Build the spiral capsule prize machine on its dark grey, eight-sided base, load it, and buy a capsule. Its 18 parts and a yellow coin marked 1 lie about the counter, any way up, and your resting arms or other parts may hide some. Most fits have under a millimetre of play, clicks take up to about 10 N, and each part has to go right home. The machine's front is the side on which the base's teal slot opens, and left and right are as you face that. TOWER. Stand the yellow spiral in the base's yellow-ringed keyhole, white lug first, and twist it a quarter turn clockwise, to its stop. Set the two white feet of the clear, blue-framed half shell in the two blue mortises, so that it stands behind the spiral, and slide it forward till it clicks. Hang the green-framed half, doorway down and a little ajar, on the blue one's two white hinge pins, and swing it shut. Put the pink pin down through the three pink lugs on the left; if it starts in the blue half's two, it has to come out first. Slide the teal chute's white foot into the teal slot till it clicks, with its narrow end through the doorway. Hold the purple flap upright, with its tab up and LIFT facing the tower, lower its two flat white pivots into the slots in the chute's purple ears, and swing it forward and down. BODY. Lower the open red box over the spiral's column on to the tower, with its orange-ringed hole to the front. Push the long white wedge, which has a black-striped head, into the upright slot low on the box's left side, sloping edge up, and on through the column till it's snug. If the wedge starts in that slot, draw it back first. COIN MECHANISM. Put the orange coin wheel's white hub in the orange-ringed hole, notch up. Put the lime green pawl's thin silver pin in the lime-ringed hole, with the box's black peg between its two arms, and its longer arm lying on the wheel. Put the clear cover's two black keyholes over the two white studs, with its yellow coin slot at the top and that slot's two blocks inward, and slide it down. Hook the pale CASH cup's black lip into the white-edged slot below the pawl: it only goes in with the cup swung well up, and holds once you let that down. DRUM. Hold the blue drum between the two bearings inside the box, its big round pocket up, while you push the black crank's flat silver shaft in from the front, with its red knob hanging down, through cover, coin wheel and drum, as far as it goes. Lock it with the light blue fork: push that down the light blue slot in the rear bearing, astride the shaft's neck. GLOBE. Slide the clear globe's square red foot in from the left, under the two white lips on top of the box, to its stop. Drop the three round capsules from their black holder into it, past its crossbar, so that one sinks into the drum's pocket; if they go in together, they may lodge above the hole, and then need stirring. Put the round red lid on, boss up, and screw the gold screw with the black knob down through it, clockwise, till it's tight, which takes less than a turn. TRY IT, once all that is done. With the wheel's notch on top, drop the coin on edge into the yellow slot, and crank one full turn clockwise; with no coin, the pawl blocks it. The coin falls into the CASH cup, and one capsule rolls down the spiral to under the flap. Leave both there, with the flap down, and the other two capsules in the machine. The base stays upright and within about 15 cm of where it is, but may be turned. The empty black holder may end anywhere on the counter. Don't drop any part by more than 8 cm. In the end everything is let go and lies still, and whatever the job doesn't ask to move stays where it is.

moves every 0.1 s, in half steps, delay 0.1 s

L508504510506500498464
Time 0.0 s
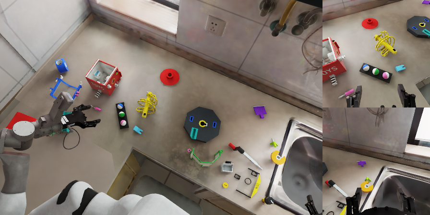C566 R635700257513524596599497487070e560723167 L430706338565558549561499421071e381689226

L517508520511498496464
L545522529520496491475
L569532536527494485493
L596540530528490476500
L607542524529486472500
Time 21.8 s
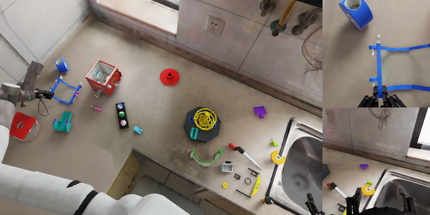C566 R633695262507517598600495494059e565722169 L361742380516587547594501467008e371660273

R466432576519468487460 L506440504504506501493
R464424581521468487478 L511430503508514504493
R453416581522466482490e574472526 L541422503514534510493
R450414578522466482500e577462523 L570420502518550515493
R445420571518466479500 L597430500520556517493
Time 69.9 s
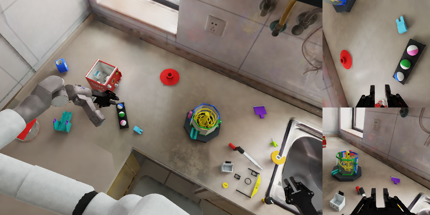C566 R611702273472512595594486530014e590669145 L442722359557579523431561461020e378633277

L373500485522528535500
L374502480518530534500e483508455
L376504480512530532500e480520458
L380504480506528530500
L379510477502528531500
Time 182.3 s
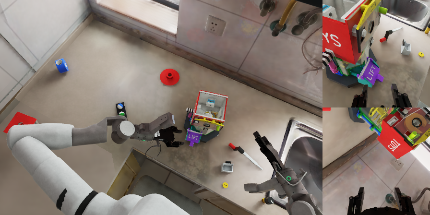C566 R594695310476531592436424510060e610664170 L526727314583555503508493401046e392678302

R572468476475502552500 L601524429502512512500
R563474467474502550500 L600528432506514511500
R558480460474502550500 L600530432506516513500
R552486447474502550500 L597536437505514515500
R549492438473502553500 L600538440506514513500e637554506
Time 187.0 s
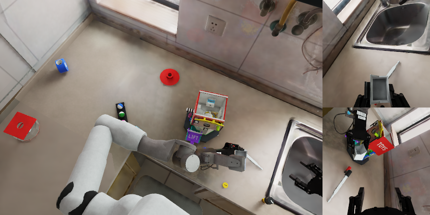C566 R615693280440533573524420556060e609663168 L579716299589542515496542409032e446696318

L504406511553514470490e478470516
L502410506554516472490e479470513
L497420499551516477490
L495424497554516478490
L493430492557518481490
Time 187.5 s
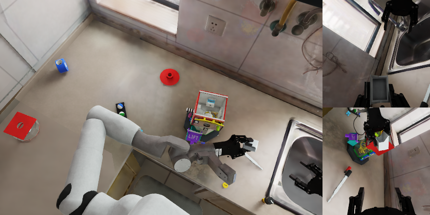C566 R615693280440533573524420556060e609663168 L580689301599505514503582443032e441685323

L493436492558516483490
L491442492558516485490e482460510
L488448489559514487490e481464506
L487458494558512490490
L489460491560512491490
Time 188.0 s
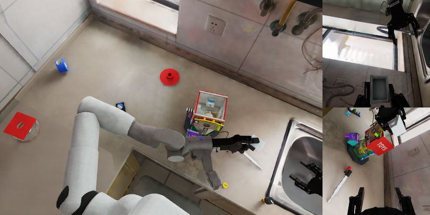C566 R615693280440533573524420556060e609663168 L578676298599490499510599487032e437675326

L487464494560508491490
L485468492560508491490e484464501
L485472492560508491490e481470500
L485474499560506491490
L485478499560504491490
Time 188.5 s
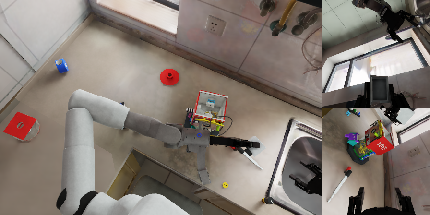C566 R615693280440533573524420556060e609663168 L574668295598486483520590539032e433664327

L485480499562504490490
L485482499562504490490
L483482499560504491490e482476495
R494498502496502506500 L483484499560504489490e480482496
R490496503494506513500 L482484502560504489490
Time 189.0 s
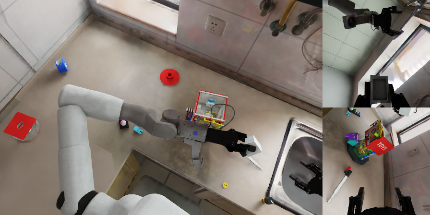C566 R615693280440533573525421556060e609663168 L570664294595490472529554579032e429655326

R465482514485510524500 L481488500560506489490
R442472523476512535500 L479490501560508491490
R418458531468506538500 L480494502560508491490
R411450537462502540500 L480496502560508491490e481484494
R406440541459498536500 L478502503561510493490e481488494
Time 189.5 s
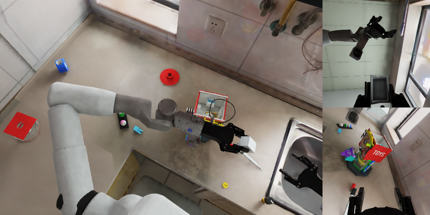C566 R604687286438532572550446567060e609662168 L565662293593500462538502593032e425648324

R406440539456494531500 L477500506559510495490
R408436541456492525500 L476504510560510497490
R409436543453490524500 L474508511561510499490
R411436542451490518500 L471512516560510503490
R414438541450490514500 L468512517561510505490
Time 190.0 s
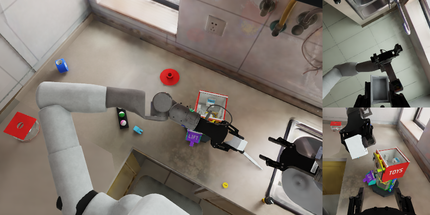C566 R581674295426542552556496583060e613664184 L559665295589521459546453576032e420642321

R414440541448492509500e509478630 L466514524562508509490e478478484
R414446541447492505500e499424618 L463514527561506512490e476480485
R412456539446494503500 L460506532559504512490
R419468537444498495500 L457506535559502514490
R423486529453500492500 L455502536551498513490
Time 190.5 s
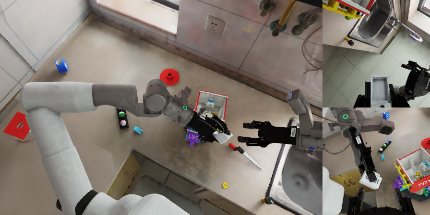C566 R556662305418554519548547574060e613650213 L548670304582552477557425534032e414635316

R435506526462504487500 L456496531542498512490
R454514515477504493500 L466494524528498508490
R471516507488500496500 L475494514518498505490
R490510501e493484504 L487498506509498503490e491482486
R496508499e496486499 Le499484490
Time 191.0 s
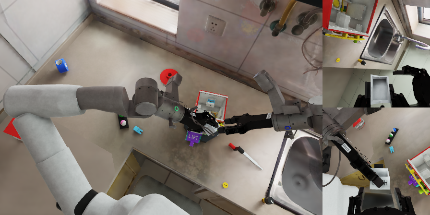C566 R546663308422562509552557563060e607637224 L541670309579561491561423519032e409631312

R504504501
hold
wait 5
R485512501
R472524503
R466528500501498502500
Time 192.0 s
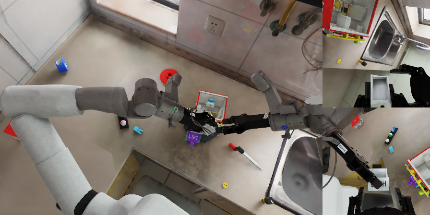C566 R545665309423563510554556563060e607636225 L540670309579561492562423518032e409629311

R470526499e497492499
R473522500e495482497
R479522501
R487512500
R496504499
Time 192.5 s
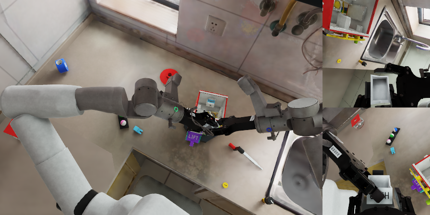C566 R538671309422562509553556564060e606636225 L540670309579561492562423518032e409629311

R498502501500500500460
R498502501500500500460
R500500500500500500460
R500500500500500500460
R500500500500500500460
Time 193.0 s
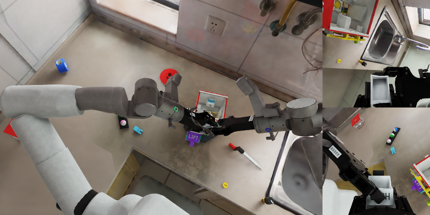C566 R538671309422562509553557564045e606636226 L540670309579561492562423518032e409629311

R500500500500500500460
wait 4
L500500500500500500514
L500500500500500500512
L500500500500500500510
hold
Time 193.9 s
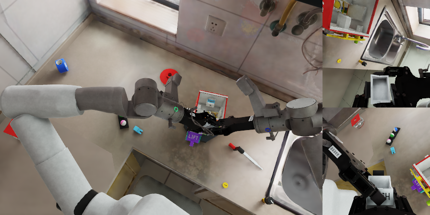C566 R538671309422562509553556564045e606636226 L540670309579561491562423518042e409629311

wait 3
L496496501
L490494501
L478482503
Re492476494 L468474504
Re491472492 L454464509492496501500e460502473
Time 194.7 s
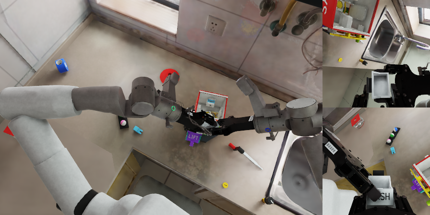C566 R537671309422562509552557564045e606636226 L538668309578561491562424518043e406630310

L442460510484492501500e455508471
L438474529467482502500
L437490538451474504500
R500500500507502496490e495476485 L441510545445470505500
R501498502513504494490e496472476 L446518547445470505500
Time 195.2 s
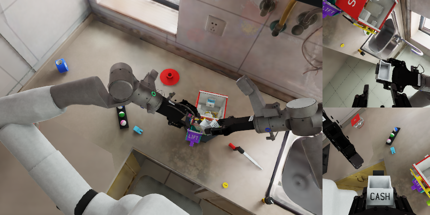C566 R537671310423562511553555564045e606633222 L522662314579560483559437551043e396636305

R504496501527508487490 L450528548445472505500
R507498502541514483490 L452532547445472505500
R505498496548518486490 L454538547443472506500
R504500492554520491490 L455538548443472506500e482544495
R507514489551526500490 L455540550443472506500e484542497
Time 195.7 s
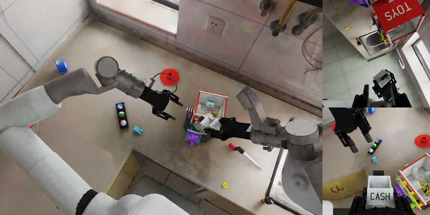C566 R539671311433563540567526570045e610634210 L512668324581554475546470584043e390644303

R508524487549530507490 L457538548442472504500
R513560477528532522490e519594410 L457542548445470505500
R515592470509530535490e508594422 L455544548443470506500
R518616473482528529490 L456544546443472506500
R517628474463524521490 L455546548443472506500
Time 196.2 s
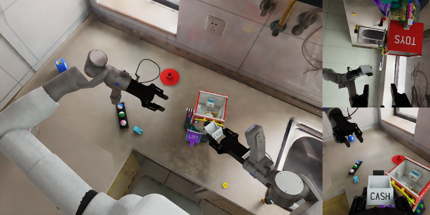C566 R543683308443540572582518555045e615652189 L501677335585543471523518596043e387651302

R515620482461530504490 L455544548443472506500
R517620488461540492490 L455546548444472508500
R506600492467542483490e508506563 L456546546446472507500
R501588497472544478490e505506591 L456544546445472505500
R497570505477544476490 L454544547443472506500
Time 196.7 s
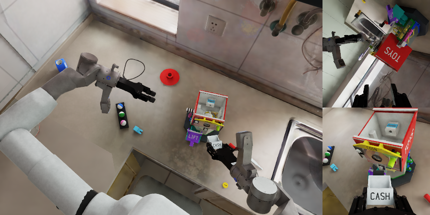C566 R550711307473563572596524515045e615655196 L491686346590533473500563578043e387654302

R495564510479542473490 L454546547444472508500e501522504
R497544518484536476490 L456544546444472508500e501522504
R500530525487530479490 L458540545445472505500
R504514524491522484490 L457540542445472505500
R501506521492512490490 L460538538446474507500
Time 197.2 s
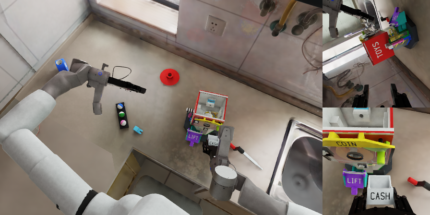C566 R552722312514575564597502477045e610654227 L480695359595525482482594530043e387658303

R502502512497506497490 L466532530452478507500
R503502503 L474526523460480507500
R504502499e495478504 L485518511474486504500
R504504499e494474506 L489510504484492503500
R506502498 L494504500492496501500
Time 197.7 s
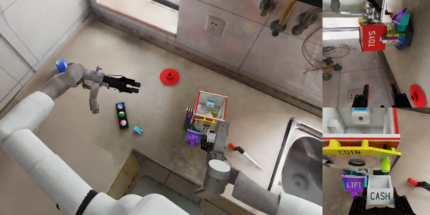C566 R551722313515576563597501475045e607652232 L475700364597523489476597497043e387658303

R506502498 L497504499
R506502498
R504502499
hold
hold
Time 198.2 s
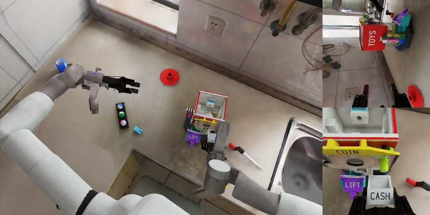C566 R552722313516576563597500475045e607650233 L475700363597524489476597495043e387658302

hold
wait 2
R502498506
R502494512499498498490
R501494510
R499496504
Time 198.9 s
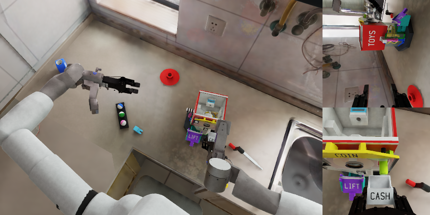C566 R553722314517576563597499475045e607650233 L475700363597524489476597495043e387658302

hold
hold
R498496501
R498496501
hold
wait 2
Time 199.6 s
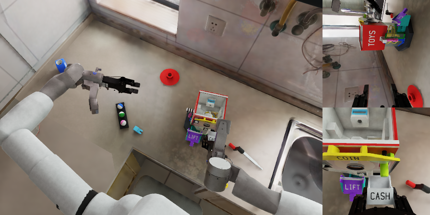C566 R552721315516576563597499475045e607649233 L475700364597524489476597495043e387658302

hold
R501498504
R504498507
R503496510
R502496508
R502496508
R502498508e494486506
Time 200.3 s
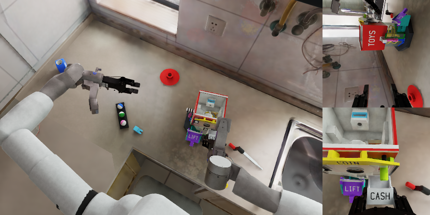C566 R553721316516576563597499476045e606649233 L475700364597524489476597495043e387658302

R502498508506502498490e494488506
R502500508509502495490
R501508502515500495490
R501512502523498494490
R501514496517500494490
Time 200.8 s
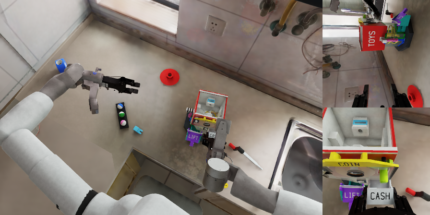C566 R553720318519569570597499475045e606648235 L475700364597524489476597495043e387658302

R501514496517500494490e492500515
R500512500525500494490e488500521
R500512500523500493490
R499514498521500493490
R500514500523500494490
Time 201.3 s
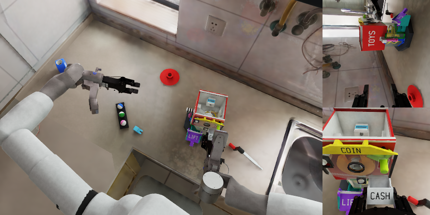C566 R554722319522552583597499474045e604652238 L475700364597524489476597495043e387658302

R500516500522500495490
R501516502521500493490
R501514502523500493490
R503514501523502493490e536724379
R508520498523506499490e513686397
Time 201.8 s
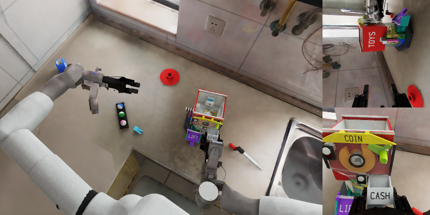C566 R553723320523530593597497477045e605667236 L475700364597524489476597495043e387658302

R500500500500500500490
R500500500500500500490
R499490503508500499490
hold
hold
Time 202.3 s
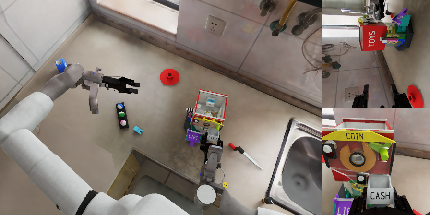C566 R554724320524526594597497476045e606685226 L475700364597524489476597495043e387658302

Re499482515
R498502501505502503490
R499504503507504502490e490542482
R499508503511504501490e487552475
R501508504513502500490
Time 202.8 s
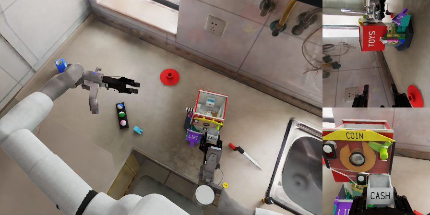C566 R553724320526521594597498474045e605689224 L475700364597524489476597495043e387658302

R501508504512500498490
R501508502512500498490e490538476
R499508503514500498490e486546469
R501508502512500498490
R501508502512500498490
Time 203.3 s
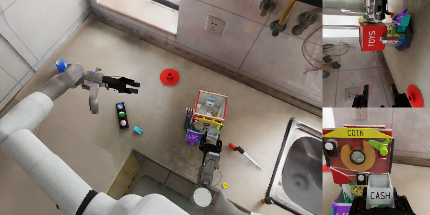C566 R554725321526509596597499474045e602697220 L475700364597524489476597495043e387658302

R499508503512500498490e484536476
R499508503514500498490e479542469
R501510502512500498490
R501508502512500498490
R499508504512500498490e480532477
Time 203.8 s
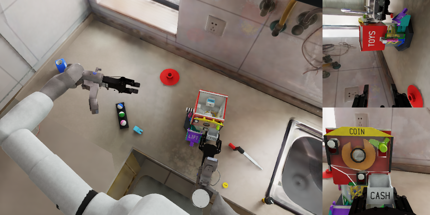C566 R554726322526495596597499474045e598705215 L475700364597524489476597495043e387658302

R499508503512500498490e475538470
R501510502513500500490
R501508502506500500490
R499506503e492508494
R500500500
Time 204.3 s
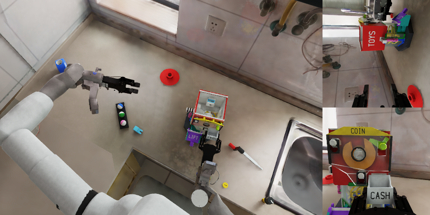C566 R554726322526487596597499474045e595710212 L475700364597524489476597495043e387658302

hold
hold
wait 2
R500504500502500499490
R500508500504500501490
R499510498e481522479
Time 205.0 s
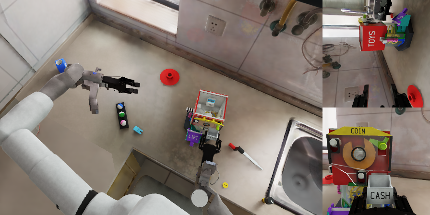C566 R554726322526486596597499474045e595711211 L475700364597524489476597495043e387658302

R499510498e482520478
R501510497
R499506498
hold
hold
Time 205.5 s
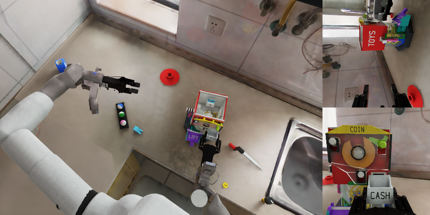C566 R554727322526486596597500474045e593713208 L475700364597524489476597495043e387658302

hold
hold
hold
R500500500500502500514
R500500500500502500512
R498500501500500500511
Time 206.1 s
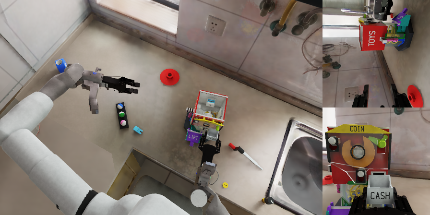C566 R554727322526485595596500473049e592713208 L475700364597524489476597495043e387658302

hold
hold
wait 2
R498500494 L499500503497496499500
R498502488 L495502504494490496500
R494506475 L478508509484476489511
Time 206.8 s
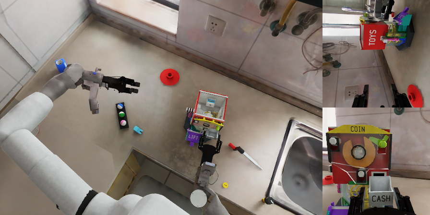C566 R554727322527485595596499473056e592714206 L474700364597522492477597493043e385659300

R488508462e486518450 L461512517476464485511
R480508458499492496500e488516439 L442520523471458482508
R480512458496490493500 L435518526470456480500
R491508480492478475479 L427524528468456481500
R496506499488466464479 L425524529468456479500
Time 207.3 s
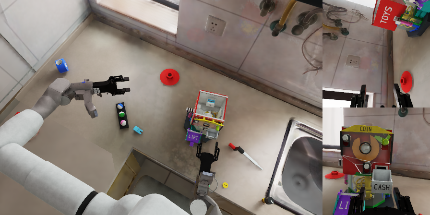C566 R549730314515486598598491484049e594711197 L461703371597507525502594466054e377663288

R522502510486464456486e560430466 L424524531468454479500e478494452
R532498515482464458500e556424465 L423526529466454480500e482484458
R551492515480468458500 L421528528467454481500
R558486517478470459500 L418532525467456481500
R569484517474472458500 L421524528468456479500
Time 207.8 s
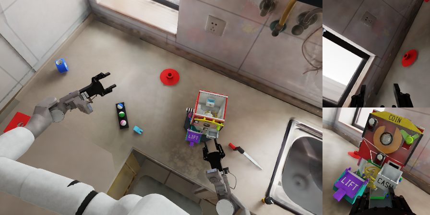C566 R554733316479507598587457522035e606694191 L440708381579502561537578449054e372662277

R576480521472476459500 L421524530468456479500
R600474524470482459500 L423522527468456481500
R602468523468484460500 L421520528468456481500e494478477
R606472514463486464500 L423518527468456479500e497476484
R600474509458488468500 L423522527468456479500
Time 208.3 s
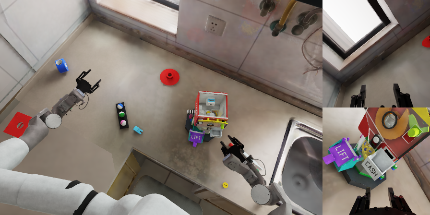C566 R573733317468548581562446557034e613679189 L419714389548512587571553453054e370660269

R602474504457496470500e508484531 L423520527470456478500
R595472502456498474500e507492548 L426518531470458478500
R574478495453502484500 L426514533470456478500
R563480492449508487500 L425512535472456480500e502490514
R528486489449512493500 L427514534472456480500e506490525
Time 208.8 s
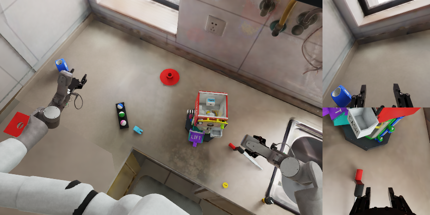C566 R595731313480585548552468579034e614674200 L397719397514531594594526477054e370659268

R502494487449516500500 L429522534470458480500
R472508486458514505500 L428520538470456478500
R460516488466514507500 L428518543472456478500
R467520490478510505500 L433518547474456479500
R479518494489506504500e499482521 L433526547472456480500
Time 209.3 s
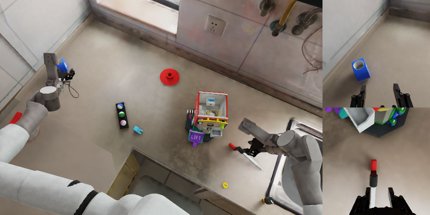C566 R591734308481596520563496578034e613671215 L379726404488555583599508509054e373660277

R491510497494502502500e501476508 L449528548475462483500
L456528546480468485500
R503496503 L476524535488480489500
L487516525494488494500
Re502484499 L497510511496494495500
